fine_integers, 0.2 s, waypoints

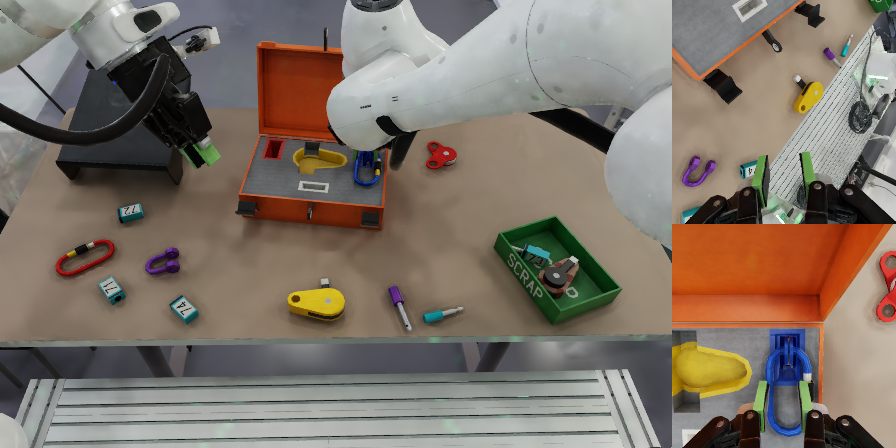R 585 -70 96, 25 -3 -97, -13 -99 0, 25. L 436 184 215, -31 -51 -80, -47 -65 59, 28. Camera -135 12 713, 66 -3 -75, -2 -100 2
58478,-6964,9609,30960,-2048,4038,2511,43635,18395,21458,23962,-7604,-1967,2769

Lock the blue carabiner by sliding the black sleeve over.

58018,-7912,9693,30937,-2055,4426,2455,43652,18399,21481,23965,-7605,-1973,2817
